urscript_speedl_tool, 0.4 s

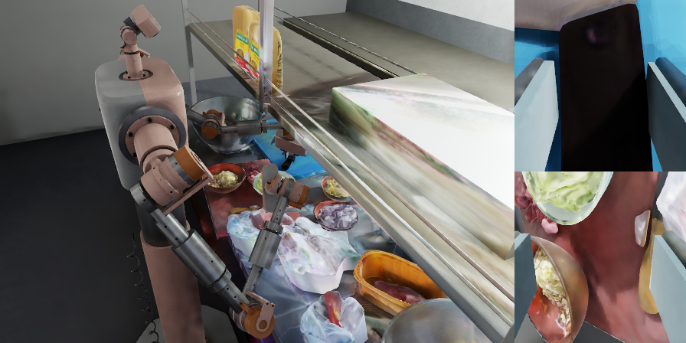R 34 784 1026, -5 66 75, 5 75 -66, 40. L 151 918 1456, 5 90 43, 90 14 -40, 30. Camera 962, 0 56 83, 100 0 0

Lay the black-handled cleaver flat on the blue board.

speedl(in_tool([0.000, 0.000, 0.000, 0.00, 0.00, 0.00]), a=5) # right
rq_move(127) # right
speedl(in_tool([0.006, 0.003, -0.002, 0.00, 0.00, -0.02]), a=5) # left
rq_move(117) # left
